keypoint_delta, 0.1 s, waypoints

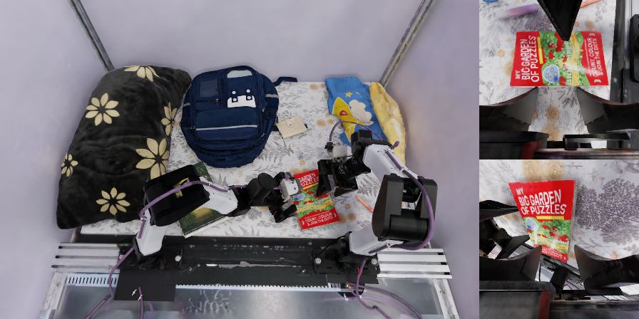R 281 891 395, -41 91 8, 90 39 18, 74. L 157 927 376, 87 46 19, 22 0 -98, 85. Camera 946, -1 86 51, 100 2 0

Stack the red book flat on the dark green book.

R497517504497501502506501509 L499508496500503494498504503
